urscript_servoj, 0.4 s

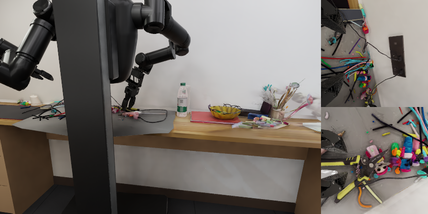R joints -73 -31 99 -103 -84 51 -18, 371 -6 30, 16 31 -94, 90 -43 1, 45. L joints 32 9 60 -140 2 45 -77, 273 443 228, 75 -32 -57, -40 -92 0, 92. Camera -917 -317 383, 97 7 -25, 7 -100 0
servoj([-1.2706, -0.5477, 1.7360, -1.8040, -1.4705, 0.8971, -0.3220]) # right
rq_move(130) # right
servoj([0.5633, 0.1539, 1.0539, -2.4397, 0.0281, 0.7853, -1.3447]) # left
rq_move(0) # left

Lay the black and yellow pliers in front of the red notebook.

servoj([-1.2643, -0.5405, 1.7430, -1.7909, -1.4565, 0.8900, -0.3079]) # right
rq_move(127) # right
